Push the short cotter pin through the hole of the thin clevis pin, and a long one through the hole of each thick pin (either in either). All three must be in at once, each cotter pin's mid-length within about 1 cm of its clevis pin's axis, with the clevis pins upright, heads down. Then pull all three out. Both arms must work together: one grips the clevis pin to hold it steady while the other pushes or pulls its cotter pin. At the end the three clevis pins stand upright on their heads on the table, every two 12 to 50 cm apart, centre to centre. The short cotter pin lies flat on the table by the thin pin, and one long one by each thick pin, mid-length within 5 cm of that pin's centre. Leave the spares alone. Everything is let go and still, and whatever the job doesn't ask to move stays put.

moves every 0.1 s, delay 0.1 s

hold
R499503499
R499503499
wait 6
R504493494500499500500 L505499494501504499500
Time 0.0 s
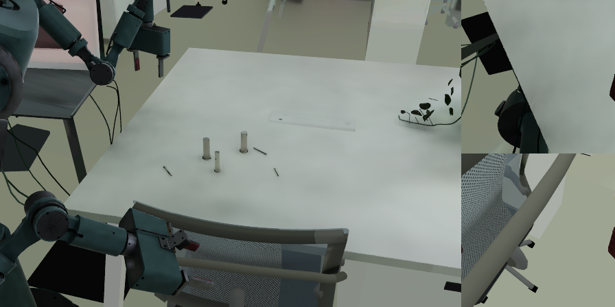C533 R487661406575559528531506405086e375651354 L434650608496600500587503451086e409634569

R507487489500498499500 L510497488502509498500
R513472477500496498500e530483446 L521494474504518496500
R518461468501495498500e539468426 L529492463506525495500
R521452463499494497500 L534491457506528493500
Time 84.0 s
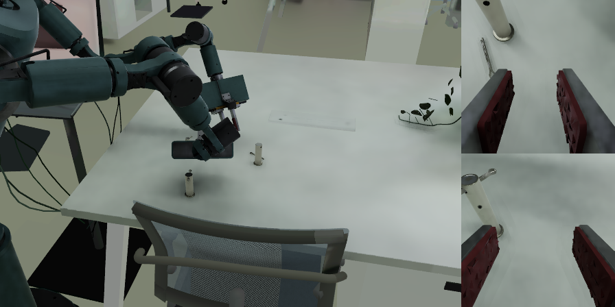C533 R479677534492553584600501509043e469575440 L499669545526582448410501456024e411632576

R478501504496482498500 L458499504503530502500
R486501502497489499500 L458503503504529501500
R493500501499495500500 L460506503504527500500
R498500501 L462508503503527500500
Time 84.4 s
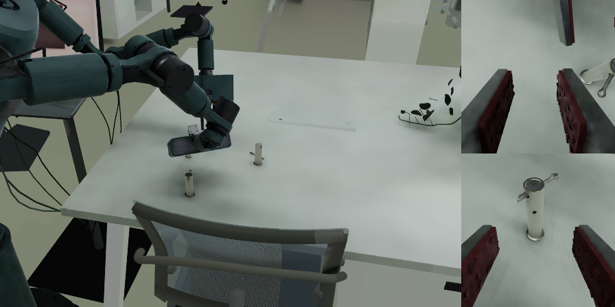C533 R471677535474558578595500531043e464576445 L482669547501585448400501499024e411630582

L473507503502519501500
L484504502502511500500e499503496
L493502500501505500500e499503494
L498500499
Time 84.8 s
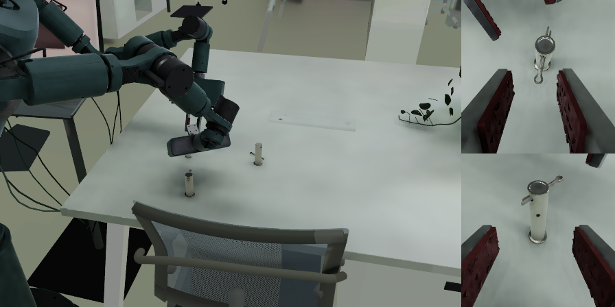C533 R471677535474557578595500532043e464576445 L471671548488587452403500524024e410631583

hold
hold
hold
R498505507500500500480 L501502498500502499495
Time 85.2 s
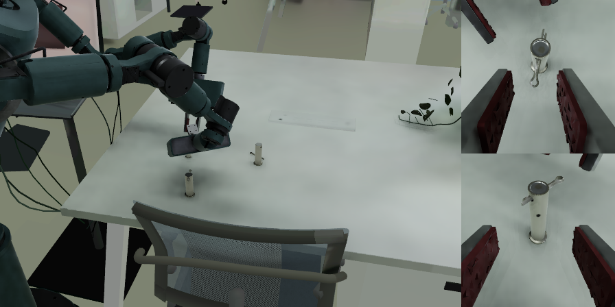C533 R471677535474557578595500532043e463577446 L471672548487587452403499525024e411631583

R496510515500500500480 L502504497500505499495
R493512518500500500492 L501506496500505500492
R494512518 L501506495500504500493
R496507510499500500476 L500504497500502500492
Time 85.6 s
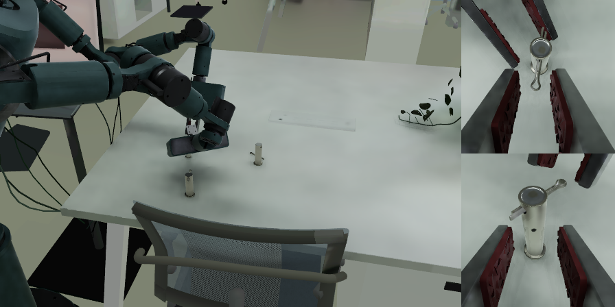C533 R470680541474557578595500532025e461582448 L471674547485587453405499530015e411630582

R498503502499500500476 L500501499500500500493
R500500500500500500488 L500500500500500500495
R501500500500500500488 L500500500500500500495
R500500500500500500488
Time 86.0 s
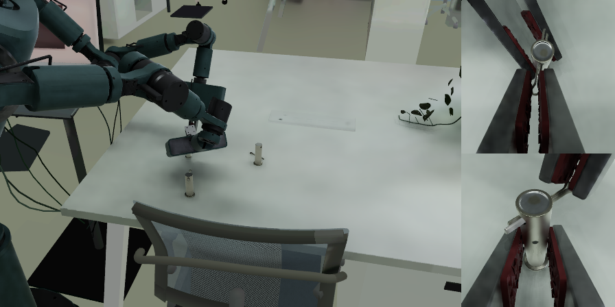C533 R469682543474558577595500532013e460585449 L471674547484587453405499531002e412630582

hold
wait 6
L500500500500500500513
L500500500500500500513
L500500499500500500507
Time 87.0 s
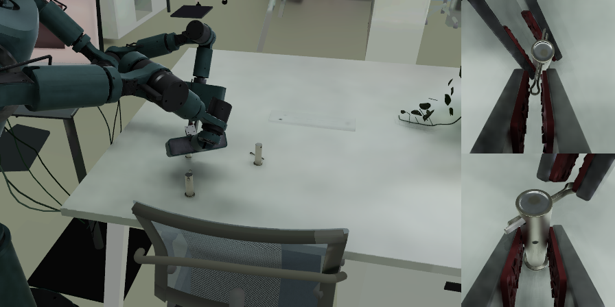C533 R469682543474558577595500532013e460585449 L471674547484587453405500531009e412630582

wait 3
L500501500
L500502500
L500503499
L500503499
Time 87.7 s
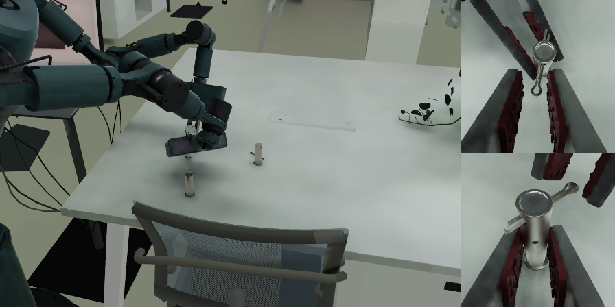C533 R469682543474558577595500532013e460585449 L471674546484587453405500531013e412630582

L499502500500500500495
L499501500500500500495
L500500500500500500495
L500500500500500500495
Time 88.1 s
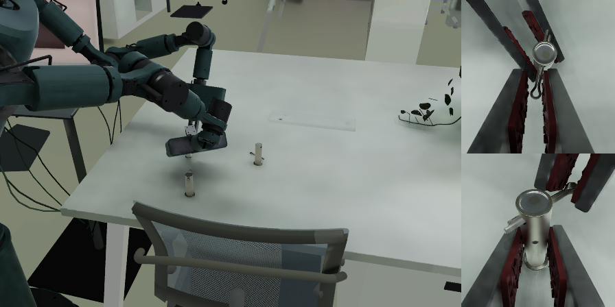C533 R469682543474558577595500532013e460585449 L471675546484587453405500531006e411630582

L500500500500500500495
hold
hold
L500500500500500500506
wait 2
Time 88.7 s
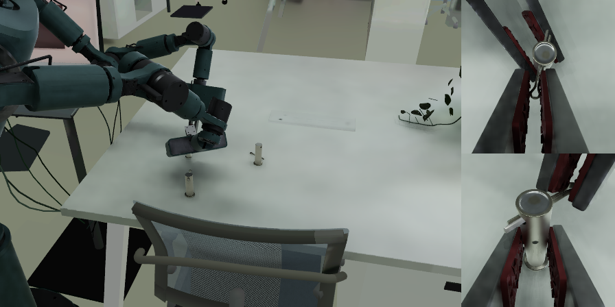C533 R469682543474558577595500532013e460585449 L471675546484587453405500531005e411630582

hold
L501499503
L502498505
L503499507
L504499509
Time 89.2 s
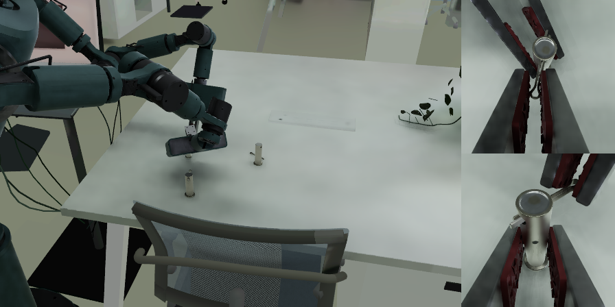C533 R469682543474558577595500532013e460585449 L472675547484587453405500531005e412630582

L505499509
L505500509
L505500509
L505499510
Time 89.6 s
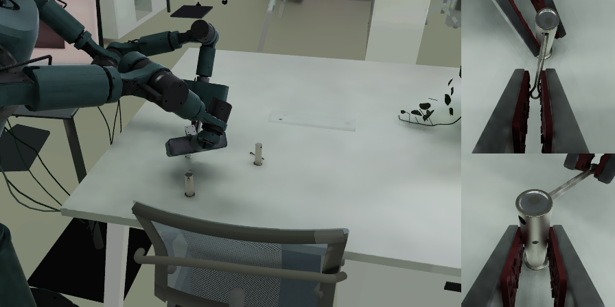C533 R469682543474558577595500532013e460585449 L473675551484587453405500531005e413627584

R500500500500500500530 L499503508
R500500500500500500530 L492508506500501500500e493511497
R503494492500500500520 L489523501500505500500e494511493
R505488484 L490534495500509500500
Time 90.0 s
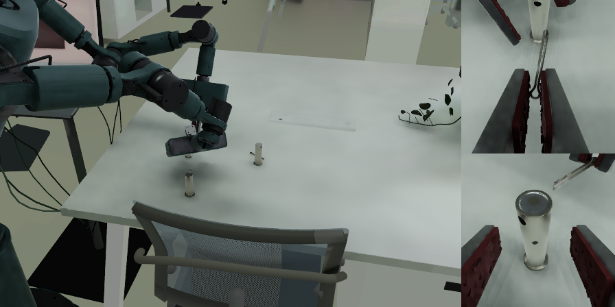C533 R469681542474558577595500532041e461583448 L473678554484587453406500533005e412628585

R518480469501498500500 L494529496500506500500
R527474457501495501500 L498519498
R539481450502491501500 L500509499500500500514
R542489448503486501500 L500502500500500501509
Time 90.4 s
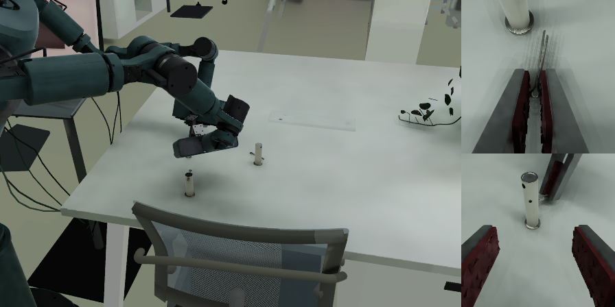C533 R477673528469556577593500538042e467576442 L470688553481587454408500539009e411630583

R528498439502483501500 L501490502
R512501433503482501500 L503479503
R494506435502484502500 L502460497499499499500
R482509439502485502500 L501444492
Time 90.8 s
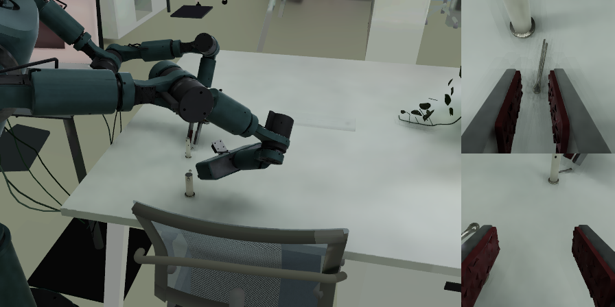C533 R485672502450553569580499560042e476582431 L471682553481587454408500539014e412628582

R480510469501491502500 L502461465498494500509e503501473
R483513497500497501500 L504482440496488501509e497512457
R489507505 L502496428494487501500
R497502501 L502499430495487500500
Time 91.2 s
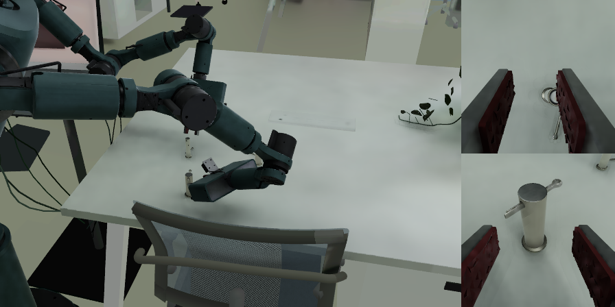C533 R478676491441551563573500569042e478584428 L472668536486585449404500527023e412630572

L501504432495487500500
L502507434495487500500
L501508452496491500500
L500506469498495500500
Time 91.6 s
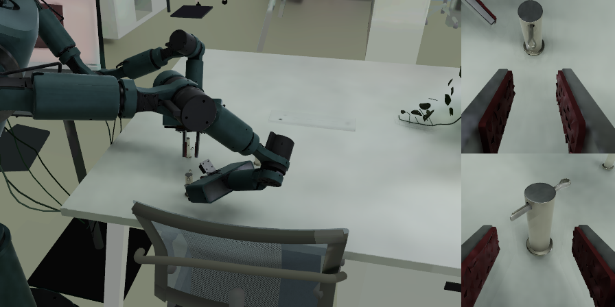C533 R477677492440551562573501569042e477584428 L473670509496581442400502508023e407636556

L500503487
L499500495
hold
hold
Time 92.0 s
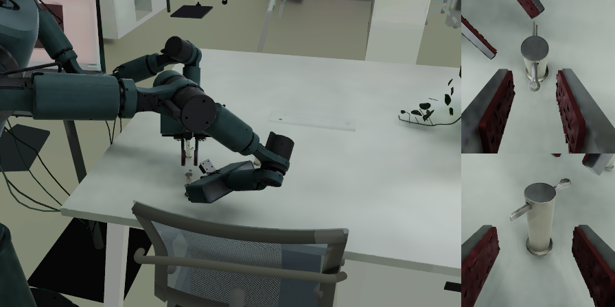C533 R477677492440551562573501569042e477585428 L473671503498581441400502505023e405637552

R496504506500500500487 L501504499499500501495
R492509512500500500487 L501508498499501502495
R490511514500500501494 L501508497500501501494
R489511514 L501507496500500501495
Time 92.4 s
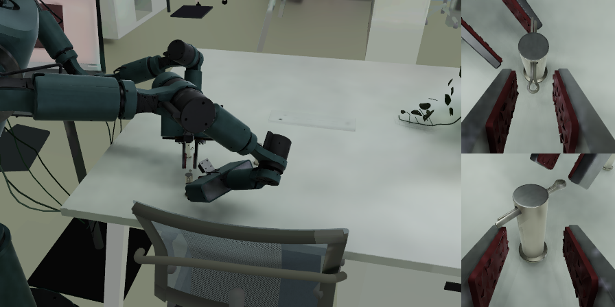C533 R476679495441551563573500569031e476586430 L473673502497580440400500505018e405636552

R493506509500500500470 L500505497500500501492
R498501502500500500470 L500502499500500500493
R500500500500500500482 L500500500500500500495
R500500500500500500482 L500500500500500500495
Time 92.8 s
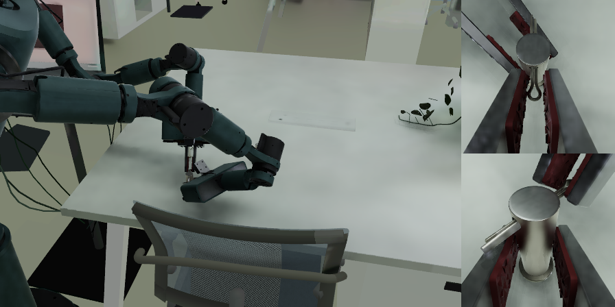C533 R473681498440550563573500569019e475589431 L473675502496580440400499505008e406636552

R500500500500500500482 L500500500500500500495
L500500500500500500495
L500500500500500500495
L500500500500500500506
hold
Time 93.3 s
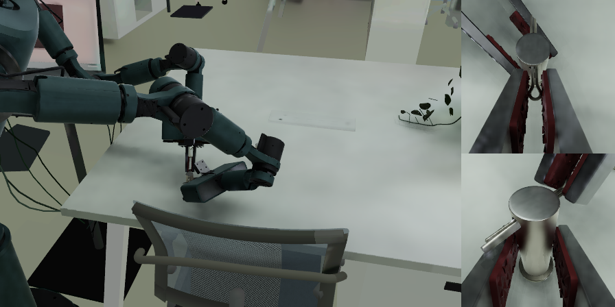C533 R473681498440550563573500569019e475589431 L473675502496580440400499505006e406636552

hold
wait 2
L500500502
L500500505
L501500510
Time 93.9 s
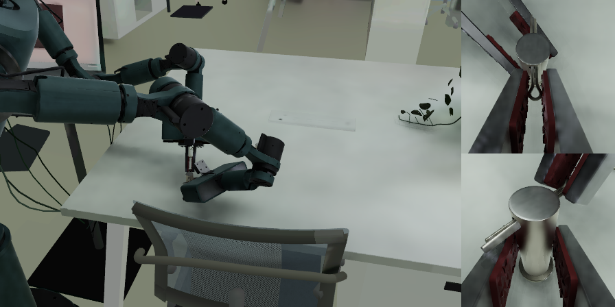C533 R473681498440550563573500569019e475589431 L473675502496580440400499505007e406636553

L501500514
L501500516
L501500515
L501500517
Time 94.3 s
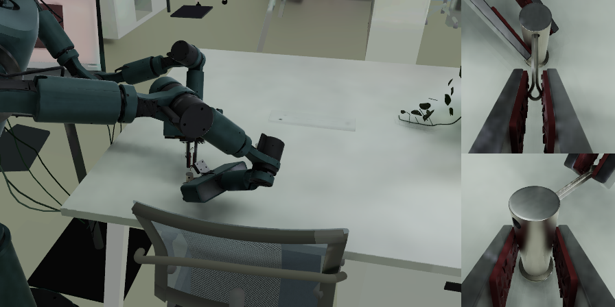C533 R473681498440550563573500569019e475589431 L474675508496580440400499505007e406637555

L501500519
R500500500500500500524 L496506510500504500500
R500500500500500500524 L491512500500508500500
R505496495500500500516 L494519492500518500500
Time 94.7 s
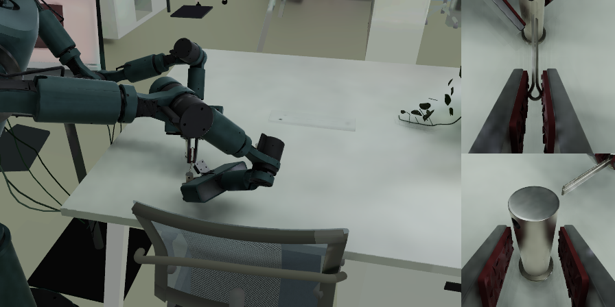C533 R473681498440550563573500569034e475588431 L473676513494580440400500509007e407636559

R509492490 L499524488500527500500
R515480484 L503520492500519500500
R520470480 L503516496500509500500
R518476483 L501510499500504500514
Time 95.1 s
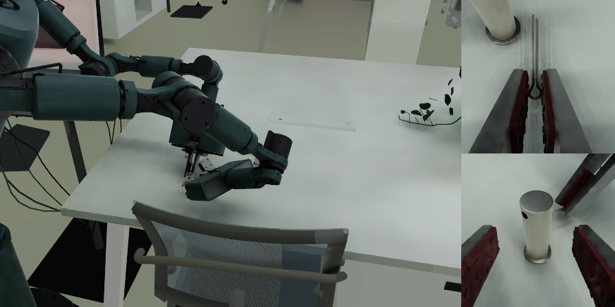C533 R478675493440550563573501568042e477585429 L472686510477580444407499537007e415625560

R513486487 L501502500500501500508
R506495493 L501491502
R502498498 L502483503
L503468506500500500505
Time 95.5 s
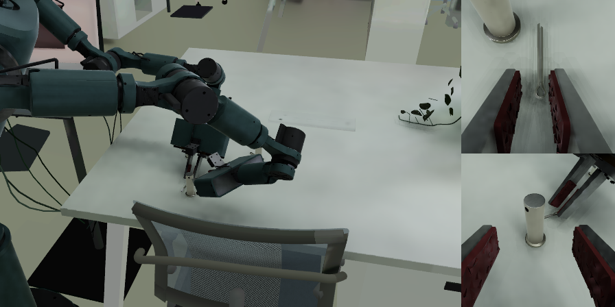C533 R482670488441550563573500568042e479580426 L472685510476580445408500540015e417622561

L502456509500500500505
L503464507
L502477504
L501488502
